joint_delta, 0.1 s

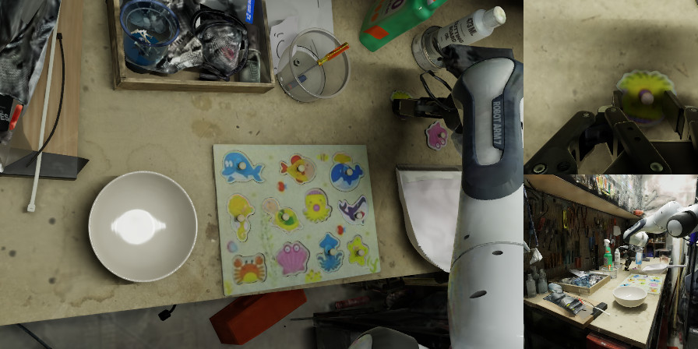R joints -28 63 -22 -53 40 124 120, 682 -503 21, 33 3 -95, 7 -100 -1, 44. Camera 444 203 715, 13 -48 -87, -6 -88 48

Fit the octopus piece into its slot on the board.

R498510501516500507518499
